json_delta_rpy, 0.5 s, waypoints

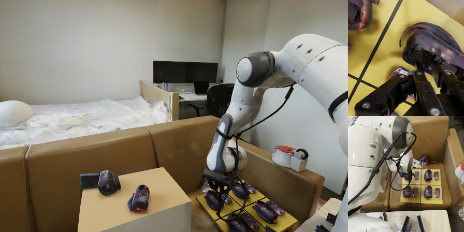R 502 -133 124, 0 1 -100, 92 39 0, 17. Camera 1 467 776, 81 -52 -28, -54 -84 0

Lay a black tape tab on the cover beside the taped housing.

{"arm": {"position": {"x": -1.6, "y": -5.7, "z": 35.8}, "rotation": {"roll": -0.1, "pitch": 0.1, "yaw": 1.0}, "grip": 0.29}}
